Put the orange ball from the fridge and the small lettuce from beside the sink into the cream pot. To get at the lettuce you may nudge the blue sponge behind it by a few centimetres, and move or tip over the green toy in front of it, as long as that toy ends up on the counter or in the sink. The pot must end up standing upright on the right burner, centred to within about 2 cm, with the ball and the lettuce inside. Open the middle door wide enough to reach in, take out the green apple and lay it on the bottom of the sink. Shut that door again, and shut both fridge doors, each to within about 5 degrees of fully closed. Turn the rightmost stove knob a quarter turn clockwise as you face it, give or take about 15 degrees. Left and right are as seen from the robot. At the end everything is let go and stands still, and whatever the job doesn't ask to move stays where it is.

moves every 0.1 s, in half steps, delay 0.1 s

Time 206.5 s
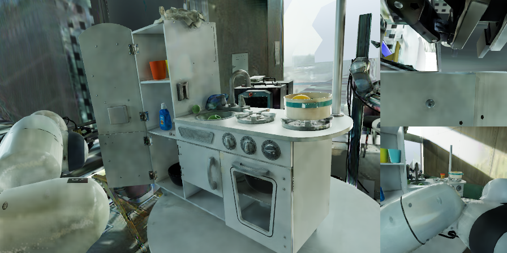C513 R370575551544500590500600500031e400546393

hold
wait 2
R516500501
R534500504
R542500492
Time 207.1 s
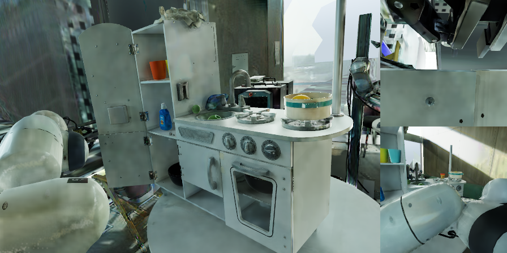C513 R371575551545500589501600500031e400545394

R545500478500502502500
R532496447500510502500
R521492421500518502500
R521488378502526500500
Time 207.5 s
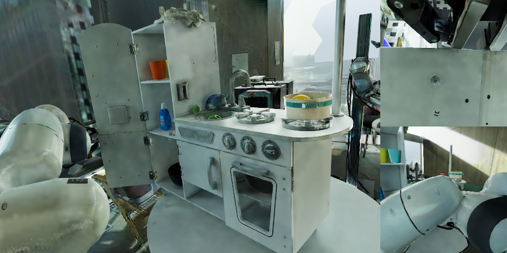C513 R377577550546501589501600499031e402539394

R527488346502530500500
R543488327502522500500
R557486317502514498500
R577486315500508498500
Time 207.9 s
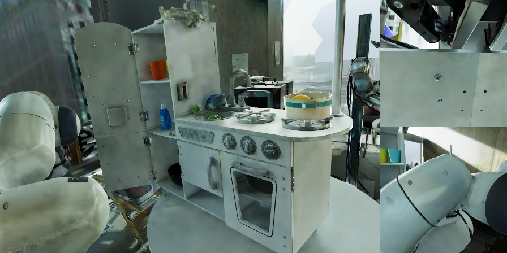C513 R378576534557501582499600500031e400525389

R597500309496504497500
R616520306495506495500
R628530304493508495500
R644526318495514495500
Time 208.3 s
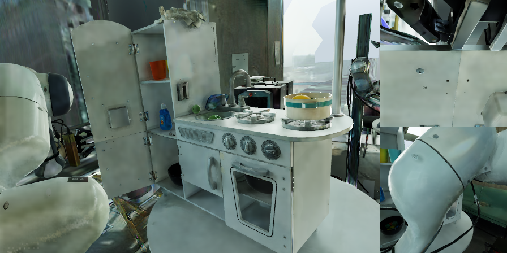C513 R388573516560501580498600500031e403506381

R655504344501518496500
R664496376502520500500
R670498398502522502500
R673498425502522502500
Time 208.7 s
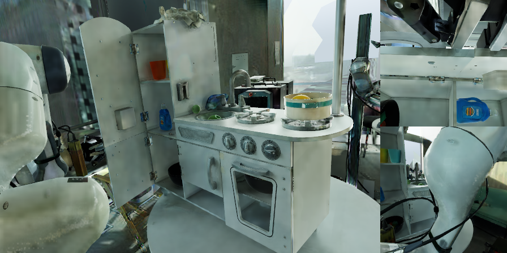C513 R408575496568500574501600498030e409493374

R666498442504522503500
R657498464504522503500
R650496483504522503500
R641496506504522503500
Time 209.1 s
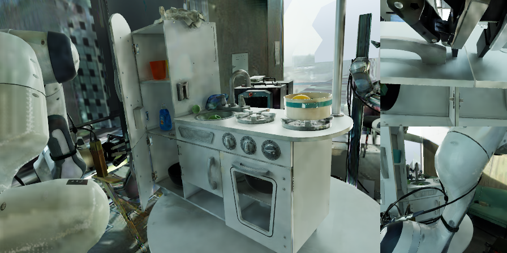C513 R435575490577500564502600498030e416489372

R638494524504524503500
R619492541506522503500
R599494555504520503500
R570498558502514500500
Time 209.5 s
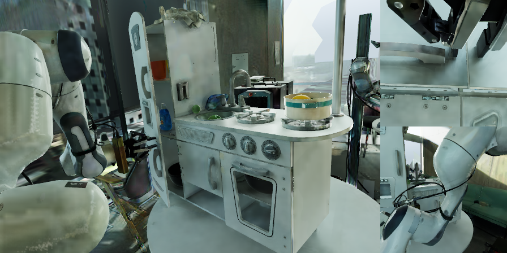C513 R458575491585500553500600499030e422490374

R547500556502512500500
R526502548500508500500
R513502539
R498500530
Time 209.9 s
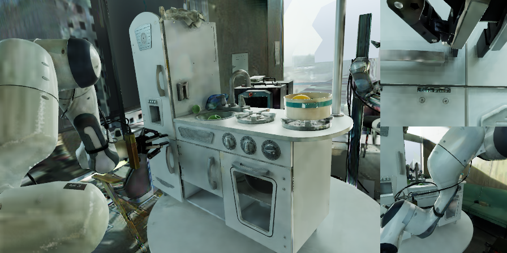C513 R469575497588501547500600499030e424494378

R492498521
R492496519
R492496519
R492496519
R492496519
R492496519
R492496519
R475494503
R456492486
R436486453500502498500
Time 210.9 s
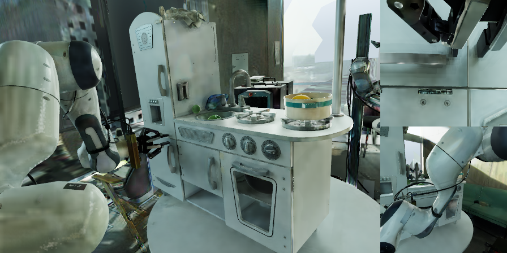C513 R469575497589501546499600499030e424494379

R417480423
R443470394499510494495
R477462376500516492495
R534456362501524492495
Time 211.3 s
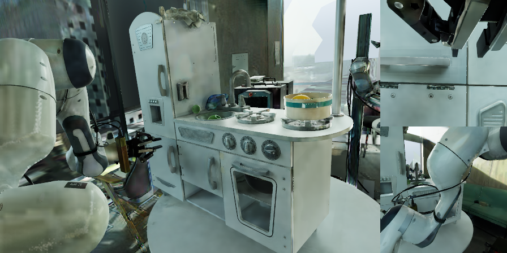C513 R461576489591502542499600498028e422492377

R576456356502530490500
R599456350502532490500
R608458349502534490500
R608460349502534490500
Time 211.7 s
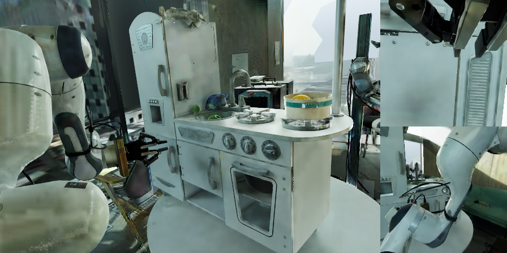C513 R472574469596500526502600495025e423487371

R604458349504534491500
R601458350504534491500
R601458352504534491500
R601458354502534490500
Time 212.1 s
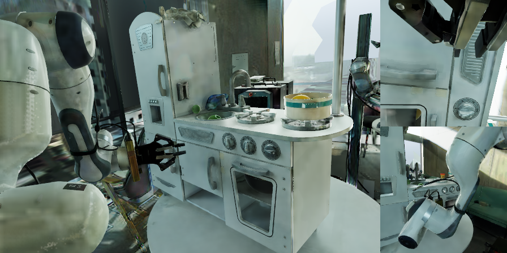C513 R491571448600497506504600492025e428483367

R600458356502534490500
R604458359502534488500
R605460361502532488500
R610462370504526491500
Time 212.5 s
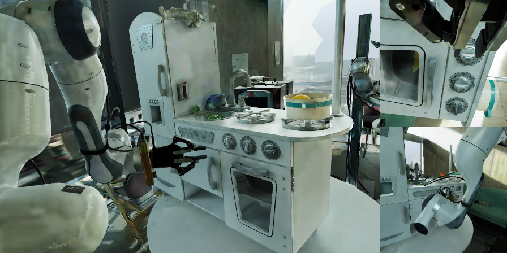C513 R508569426599494486505599489025e434480363

R615464377504520491500
R615466397503510493500
R613470417503502493500
R599476439505496495500
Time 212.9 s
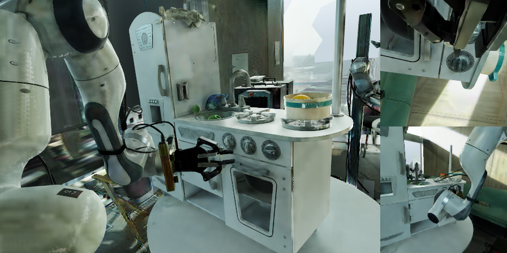C513 R527567407595490472506599487025e440478359

R586480453505492497500
R562482473507490497500
R543482486507490497500
R522482500505490497500
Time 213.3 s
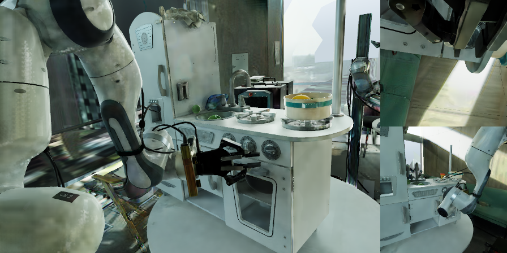C513 R541566398595490470506599487025e444477356

R506482509505490497500
R499482514505488497500
R497482516505490497500
R497480516505490497500
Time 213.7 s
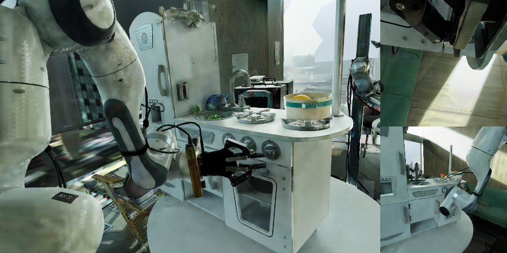C513 R544566396595490470506599487025e445477355

R497480516505490495500
R496482511505492497500
R495488507502494498500
R495494503
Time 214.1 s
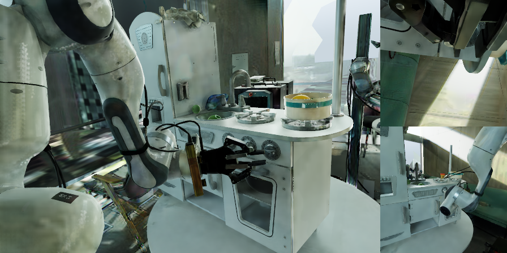C513 R544564398596489473508599489025e445476353

hold
hold
hold
hold
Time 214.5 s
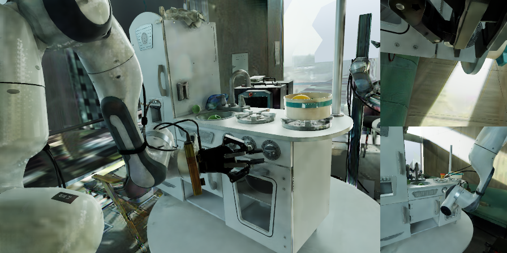C513 R543564398596490475508599490025e445475352

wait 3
R510502512
R521502520
R528502526
R531504528
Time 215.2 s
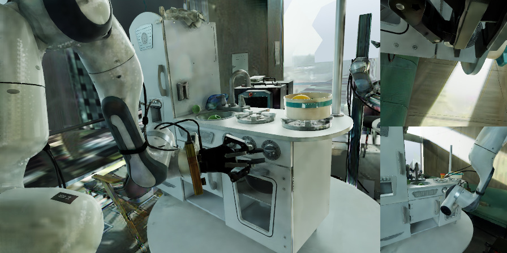C513 R544563399596490475508599490025e445475352

R529504528
R526506525
R521504520
R515504517
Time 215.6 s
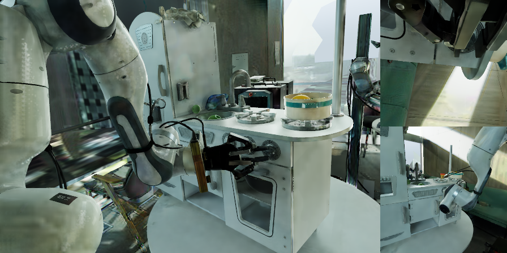C513 R547563401596490475508599491025e446476354

R510504512
R508504510
R508504510
R508504510
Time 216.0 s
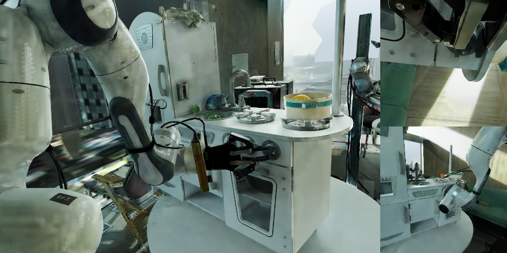C513 R548564402596489475509599492025e446477355

R507502507496502501475
R504502503498502500475
R500500500498502500477
R498500498500502500487
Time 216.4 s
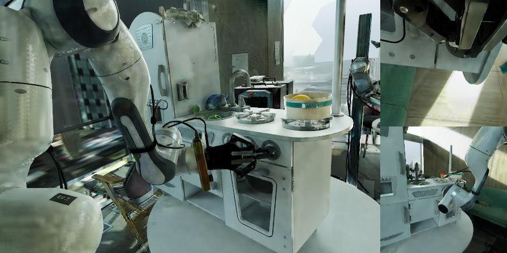C513 R548564403596489475509599490011e446477356

R498500498500500500492
R498500498500500500492
R498500498510500510492
R500502498521500520492
R500504498533500531492
R502504498544500539492
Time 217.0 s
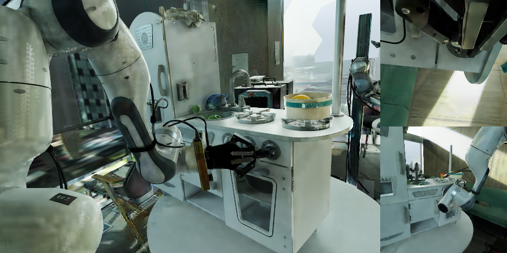C513 R548564403596493474506600493008e446477354

R502506498549500544492
R502506498550498546492
R504506499548498546492
R504506499549496544492
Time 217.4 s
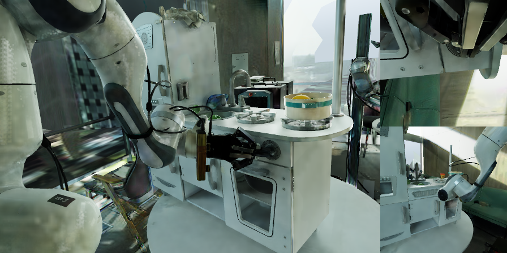C513 R548564403595516474487598515008e445472343

R504508501547498543492
R504508501547498543492
R504508501547498541492
R504508501547498541492
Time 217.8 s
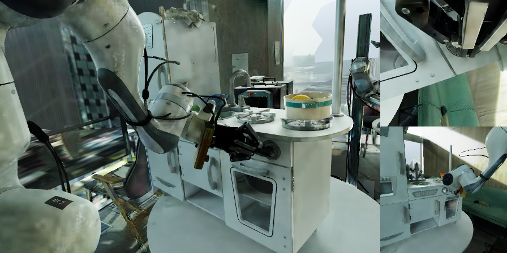C513 R548565403589541481468587536008e444469330

R502508502547498541492
R502508502545498541492
R502510502545498541492
R502510502545498541492
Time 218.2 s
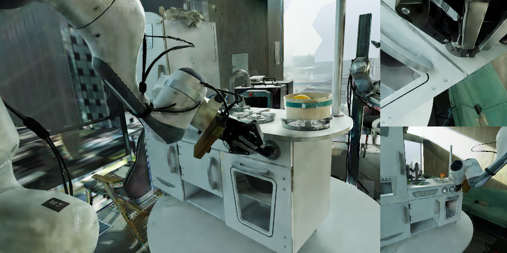C513 R548565403579561493451568555008e443468320

R502510502545498541492
R501510504544498539492
R499510504544500539492
R499510504544500539492
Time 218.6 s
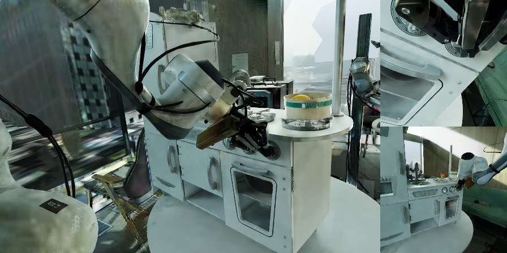C513 R548565403565576510440543567008e443468313

R497508504538500536492
R497508504535500533492
R497508504526500525492
R497508504521500520492
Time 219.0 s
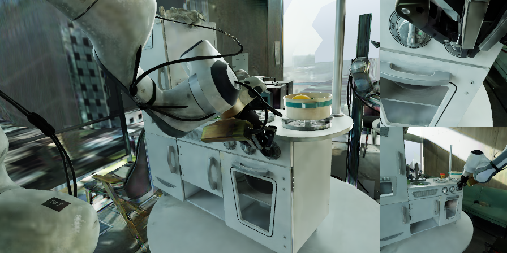C513 R548565404551582525434518573008e444469308

R498508502512500512492
R498508502507500507492
R498508502505500505492
R498508502
